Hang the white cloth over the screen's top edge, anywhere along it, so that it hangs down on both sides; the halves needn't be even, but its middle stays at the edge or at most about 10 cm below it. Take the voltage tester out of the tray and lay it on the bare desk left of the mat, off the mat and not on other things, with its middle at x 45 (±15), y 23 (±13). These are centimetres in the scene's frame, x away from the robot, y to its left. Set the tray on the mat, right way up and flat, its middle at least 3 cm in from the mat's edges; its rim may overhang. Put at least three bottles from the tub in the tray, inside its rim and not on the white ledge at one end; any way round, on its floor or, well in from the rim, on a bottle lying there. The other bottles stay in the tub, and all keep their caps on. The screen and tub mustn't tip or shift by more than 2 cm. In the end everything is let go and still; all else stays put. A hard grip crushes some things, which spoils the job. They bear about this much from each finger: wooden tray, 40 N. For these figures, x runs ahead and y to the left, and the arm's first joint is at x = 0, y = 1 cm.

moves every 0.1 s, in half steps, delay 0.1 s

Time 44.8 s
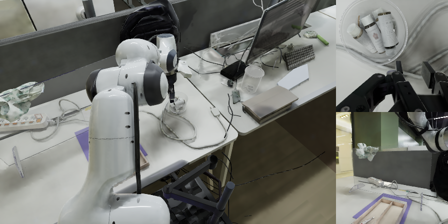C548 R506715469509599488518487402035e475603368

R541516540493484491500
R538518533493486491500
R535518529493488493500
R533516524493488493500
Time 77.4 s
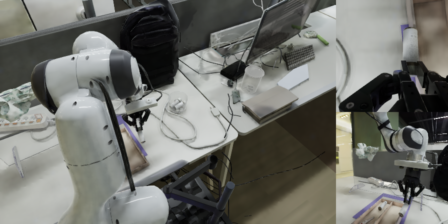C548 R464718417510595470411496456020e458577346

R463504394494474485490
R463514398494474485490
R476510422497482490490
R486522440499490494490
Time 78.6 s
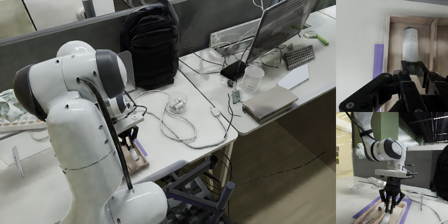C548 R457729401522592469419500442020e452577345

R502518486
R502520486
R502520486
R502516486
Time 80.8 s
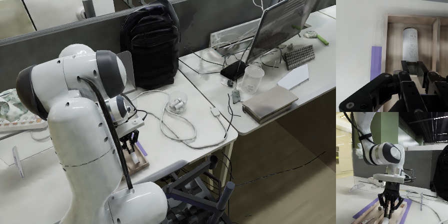C548 R457733399522592469418501443020e452579347

hold
hold
hold
hold
R500500500500500500514
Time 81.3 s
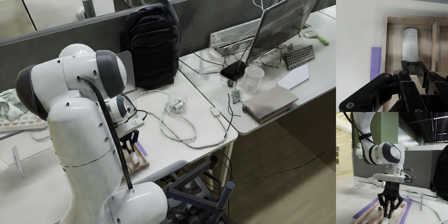C548 R457733399522592469418501443020e452579346

R500500500500500500514
R500500500500500500514
R500500500500500500507
hold
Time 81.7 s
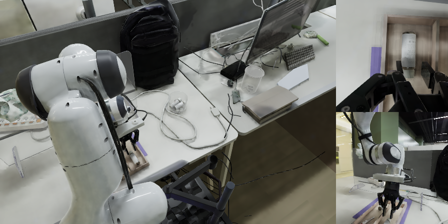C548 R457733399522592469418501443034e452578346

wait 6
R499460506
R498418514
R510404534504510499492
R525402554510520497492
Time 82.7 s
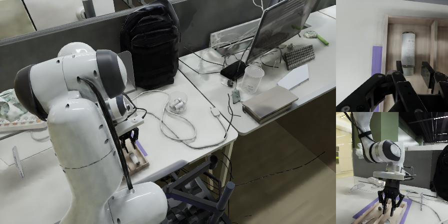C548 R456727401522593470418501443032e454576344

R541430570512528498495
R553460575513532496500
R554484578513534496500
R552498579513534496500
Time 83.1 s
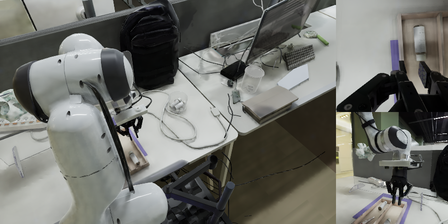C548 R464717410519595476410507456027e458573340

R547504585512534498500
R544510593514536498500
R542516598514536500500
R541518600516536500500
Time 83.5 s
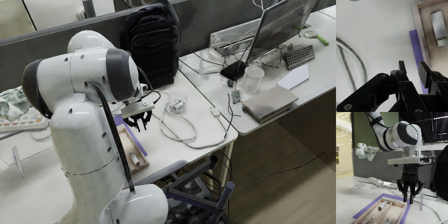C548 R472714420517596480404511473027e460574342

R543520602516536500500
R543518602516536500500
R543518602516536500500
R545518603516536498500
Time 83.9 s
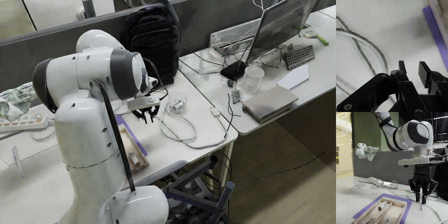C548 R480713432515598485401514491027e461577347

R545518603516536498500
R545520603516536498500
R545522605516536500500
R547522605518536500500
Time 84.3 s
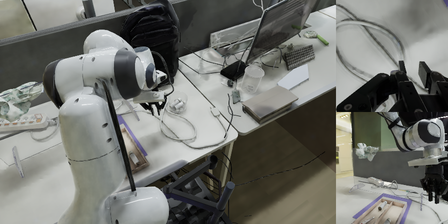C548 R488713444514599491402515511027e462581352

R547524605518536498500
R547524605518534498500
R547526603516534498500
R547526605516534498500
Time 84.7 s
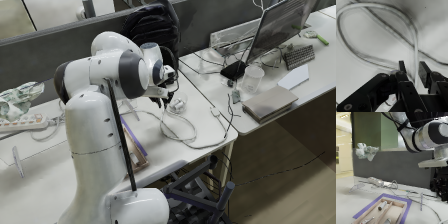C548 R495713454514599497405515527027e464586356

R549528605518534498500
R549528605518534498500
R549530605518534498500
R549532605518534498500
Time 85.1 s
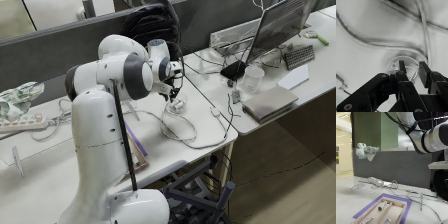C548 R505713467516599503413512548027e466593363

R549532607518532498500
R549534607518532498500
R544544598516528498500
R535554589514524498500
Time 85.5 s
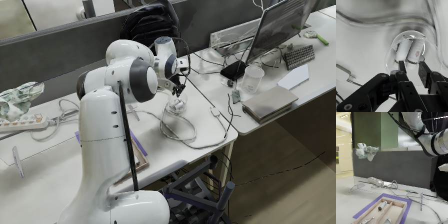C548 R514714478518598509423508563027e468602368

R519552569510516499500
R507558553506508501500
R499560542
R495558536
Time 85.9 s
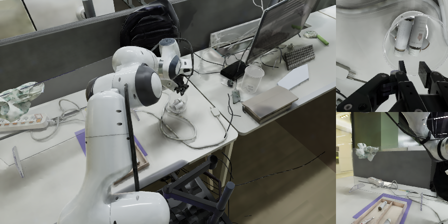C548 R518719484520597511428507569027e471609372

R492548531
R490546529
R488542527
R489542525
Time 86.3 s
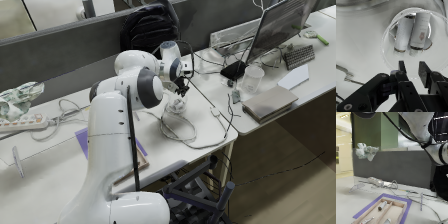C548 R519722485521597511428508569027e471613373

R489544525
R487544524
R487546524
R485540522
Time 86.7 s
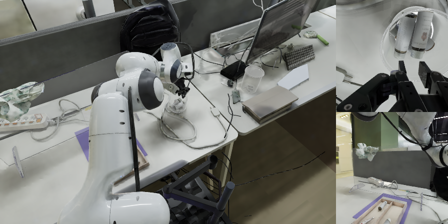C548 R520725485521597510428508569027e472615374

R483534522
R481530522503498504500
R481526522503498504500
R481526522503498504500
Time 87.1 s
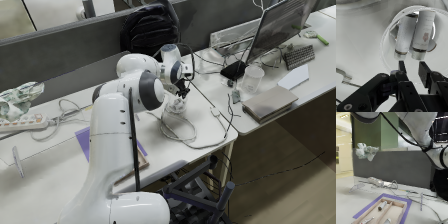C548 R520726485521597510429508570027e472617374

R481526520503496504500
R484524516
R491518511
R497508508
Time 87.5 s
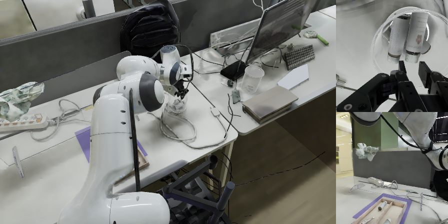C548 R518729487519597512429506570027e472619375

hold
R502494500
R502494498
R501496496
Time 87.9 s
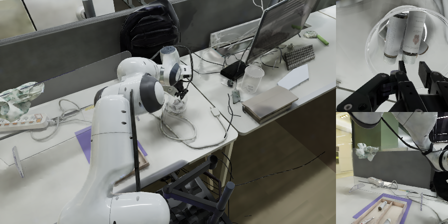C548 R518730489519597513427505568027e472621375

R501498494
R499498494
R499498494
R499498494
R499498494
R499498494
R499504494497502496500
R499510494495502493500
R499510494495502493500
R503514494495502491500
R506518497495502491500
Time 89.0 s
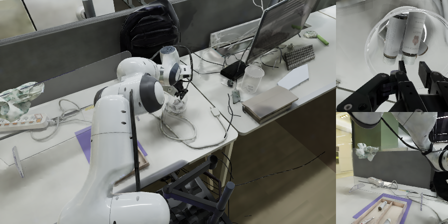C548 R517730488519597512427506568027e472621375

R510522497497502492500
R510524499497502494500
R510520503499502494500
R509512505499502494500
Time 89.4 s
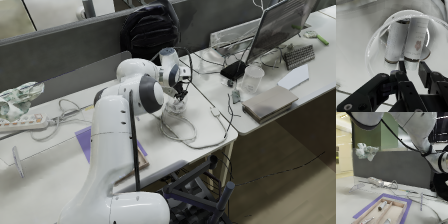C548 R517733487520597511427507568027e471622376

R509508509499502494500
R509504509501502494500
R509504509501502494500
R511506509501502494500
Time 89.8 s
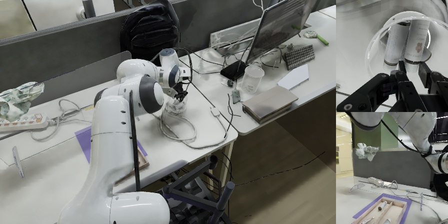C548 R517733487520597511427507568027e471623376

R509506507501502494500
R507504505499502494500
R504502503
hold
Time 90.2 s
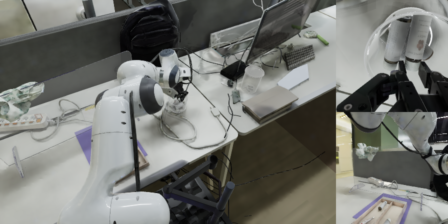C548 R519734488522597511427509568027e472624376

hold
R498498498
R501498496
hold
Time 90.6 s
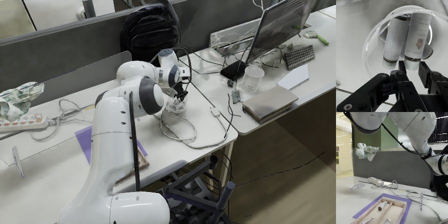C548 R518734488523597511428510568027e471625376

hold
hold
hold
hold
R498500498500500500474
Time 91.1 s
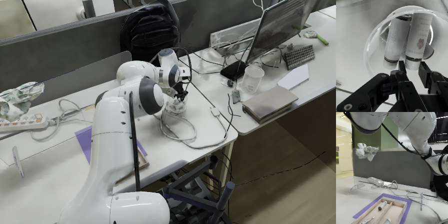C548 R519734488523597510428510568027e471625376

R498500498500500500474
R498500498500500500477
R498500498500500500479
R498500498500500500479
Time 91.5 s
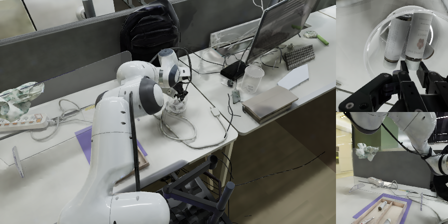C548 R519734488523597510428510568021e471625376

R498500498500500500479
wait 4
R502488500
R504478501
R506468503
R508460503
R508452503
R506450503
R504438501
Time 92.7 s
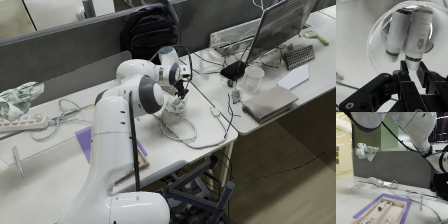C548 R520730489524597511428510569021e471623376

R504428501
R502420498
R503414496
R499434494
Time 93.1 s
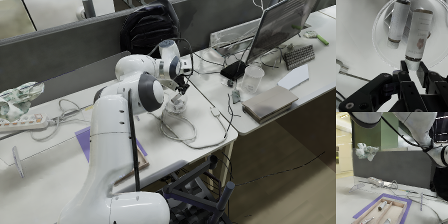C548 R521720490524596511428510569021e472619375

R499458492
R497480490
R499492490
R499496490
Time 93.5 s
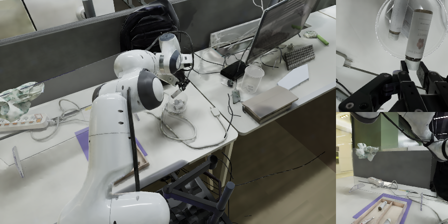C548 R521716490524597511429510569021e472616374

R499492492
R499492494
R499490496
R499492496
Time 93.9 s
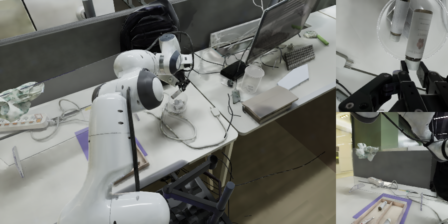C548 R520715490523597510428510569021e471616374

R498496498
hold
hold
hold
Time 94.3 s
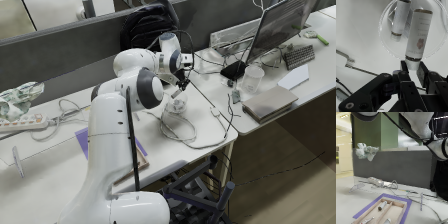C548 R520715489523597510428510568021e471615373

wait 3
R479500487500490502490
R459500472498480502490
R437500455497470504490
R422498447497466504490
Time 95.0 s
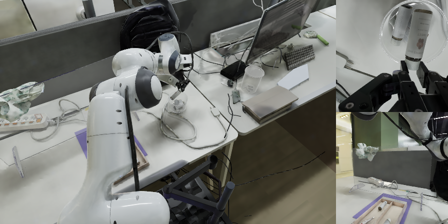C548 R517716487522597510423512562021e469611372

R415496439497462506490
R416494435497462506490
R418494433497460506490
R422494433499460506490
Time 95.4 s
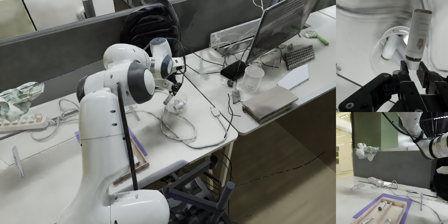C548 R504716479518598510412512546021e465602368

R422494433499462504490
R424496434499462504490
R426496436499462504490
R425498438499462504490
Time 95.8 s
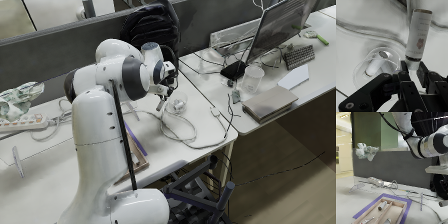C548 R492717469514599510404511527021e463594363

R429498440499462504490
R429498442499462504490
R431498445499462504490
R432498447501462504490
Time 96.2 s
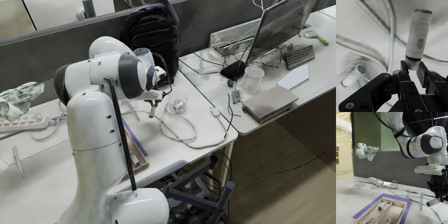C548 R480719459510599508401509506021e461588358

R432500449501462504490
R432500449501462504490
R434502449502462502490
R434500451502464502490
